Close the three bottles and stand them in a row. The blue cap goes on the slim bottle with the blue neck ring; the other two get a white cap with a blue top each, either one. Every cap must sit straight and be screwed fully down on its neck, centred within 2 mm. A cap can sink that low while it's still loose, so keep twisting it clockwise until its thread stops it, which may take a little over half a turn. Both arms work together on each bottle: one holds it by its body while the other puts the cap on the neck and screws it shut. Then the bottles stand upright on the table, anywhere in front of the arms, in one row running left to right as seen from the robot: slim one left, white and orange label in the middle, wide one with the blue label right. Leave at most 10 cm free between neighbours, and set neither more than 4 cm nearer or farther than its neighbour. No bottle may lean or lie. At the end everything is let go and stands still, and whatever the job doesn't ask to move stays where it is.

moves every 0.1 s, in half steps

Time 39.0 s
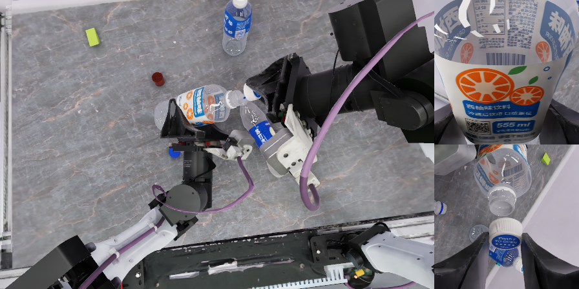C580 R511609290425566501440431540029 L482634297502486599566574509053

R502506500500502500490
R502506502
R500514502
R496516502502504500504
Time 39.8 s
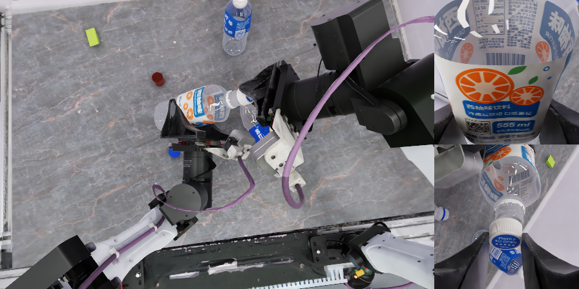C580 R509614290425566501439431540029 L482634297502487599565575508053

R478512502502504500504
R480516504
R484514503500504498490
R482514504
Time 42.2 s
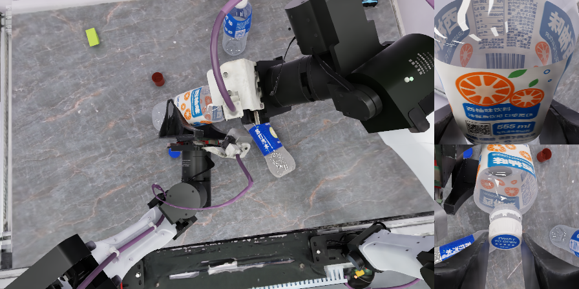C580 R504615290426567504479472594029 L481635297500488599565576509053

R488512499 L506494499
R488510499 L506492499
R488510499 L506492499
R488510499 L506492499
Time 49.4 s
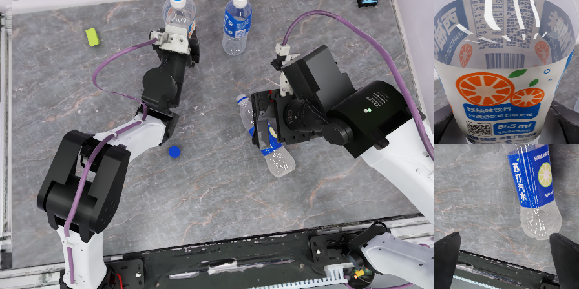C580 R526646283470593523594524522084 L477653352517489598598509484053

R532568499534446455500 L516578523490516483490
R524546500524466472500 L513560507493512493490
R513518507517484486500 L508534501498508496490
R505504508514492495500 L504514502502506498490
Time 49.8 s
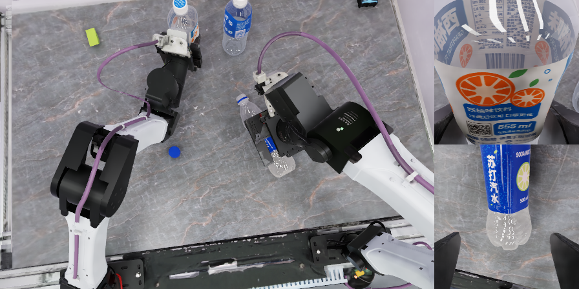C580 R531656280483595527589503545084 L479664354521495598598502479053

R499496508510496499500 L502506504504504498490
R496496504508496499500 L502506504504504498490
R498498502506498499500 L502506502
R498498502506498499500 L502504502
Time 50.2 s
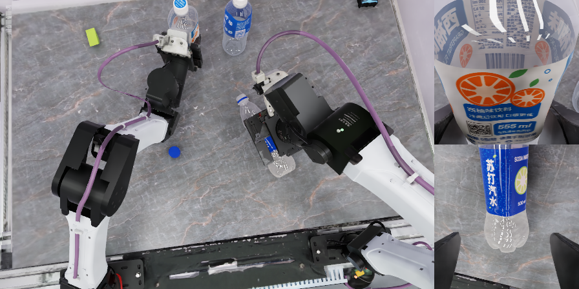C580 R530656281483594529588502547084 L479664354521495598598502479053

hold
hold
hold
hold
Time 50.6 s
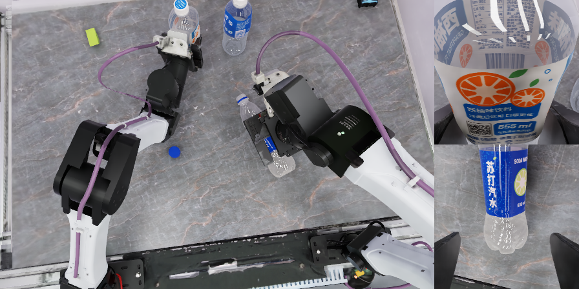C580 R530656281483593531588501547084 L479665354522493597598502478053

hold
hold
hold
hold
hold
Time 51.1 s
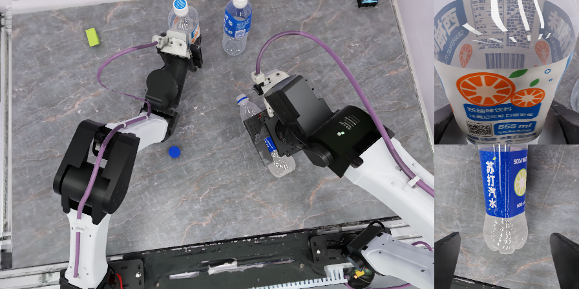C580 R530656281483593531588501547084 L479665354523493597597501477053

L498500500500500500534
L500500500500500500534
L500502500500500500528
hold
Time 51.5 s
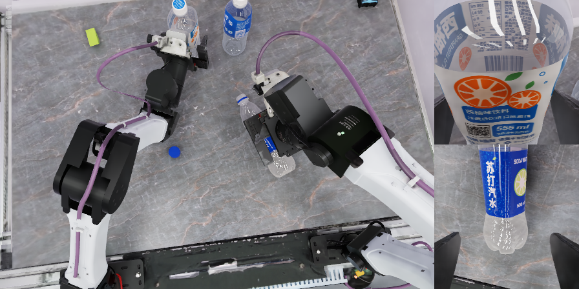C580 R530656281483593531588501547084 L479664354523492597597501477085

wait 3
L497496486
L494488474502498498500
L484494439492500499500
L477500406482500500500
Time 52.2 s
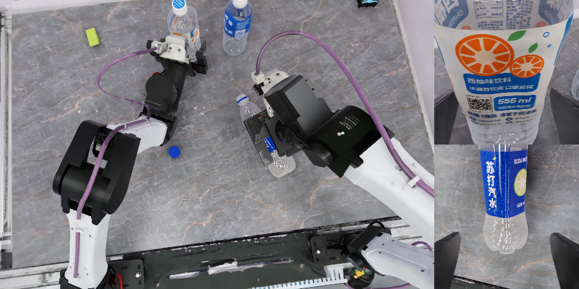C580 R530656281483593531588501547084 L478667352523494597597501477085

L475490376455498494467
L478466363435496490467
L480456373426492487477
L483474379421490487500
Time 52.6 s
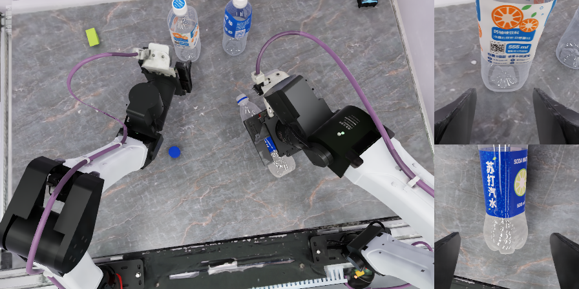C580 R530656281483593531588501547084 L473660334522517596597490479052

L485520379413488492500
L484566371401488497500
L484574369400484499500
L486546373403482497500
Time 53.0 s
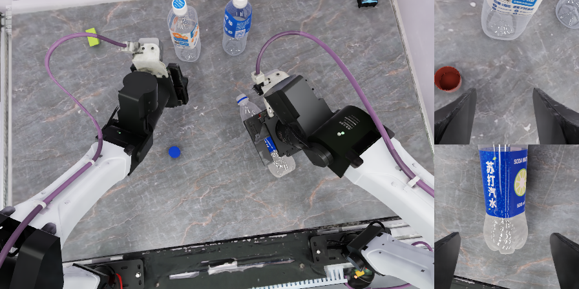C580 R530656281483593531588501547084 L471663320519551584597479491052

L488520371407478496500
L488508365407476498500
L487508353404474501500
L485510339398470503500
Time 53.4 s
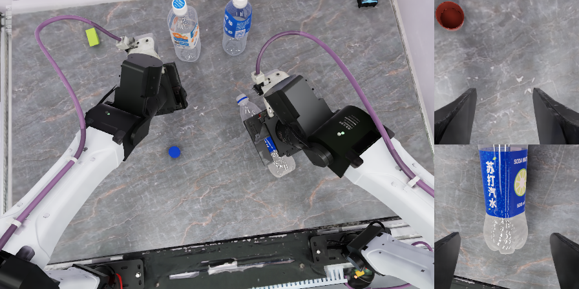C580 R530656281483593531588501547084 L471661309513578562596475511052

L484510327390466506500
L481518317382462511500
L484528319391464514500
L482528323401468517500
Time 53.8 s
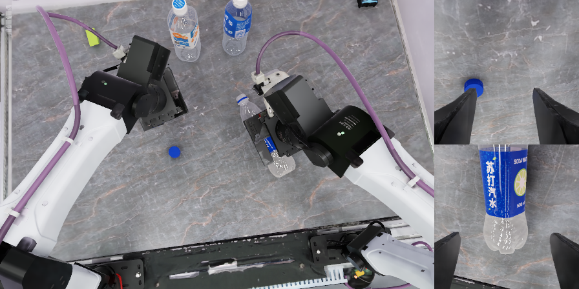C580 R530656281483593531588501547084 L471660296508595531592481533052

L487518353427480517500
L490506390449488513500
L491500422467496511500
L491498443477500508500
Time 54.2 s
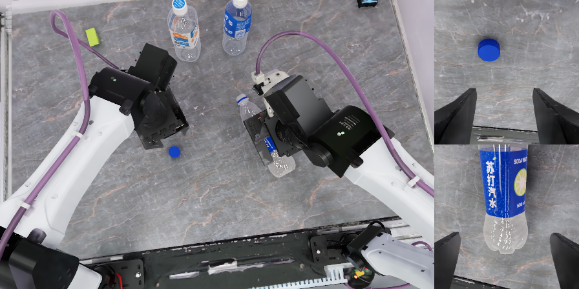C580 R530656281483593531588501547084 L470662283503600508589494545052

L492498455483502508500
L494498458485502507500
L492498461485502507500
L492498461485502507500
